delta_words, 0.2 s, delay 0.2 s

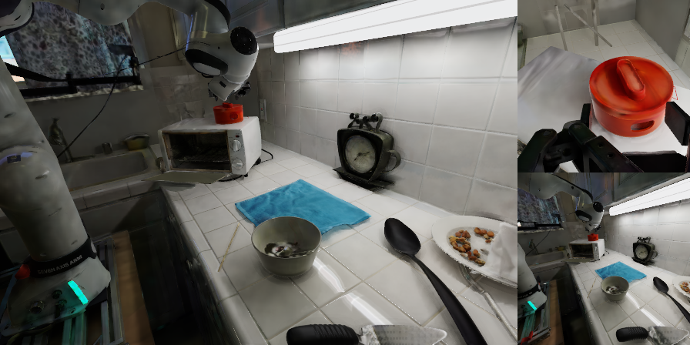R -126 92 961, -28 45 85, 96 6 29, 72. Camera 395, -3 38 92, 100 8 0

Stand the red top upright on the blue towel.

R right 5 down 9 away 30 tipaway 1 ccw 1 tipright 3 open 1
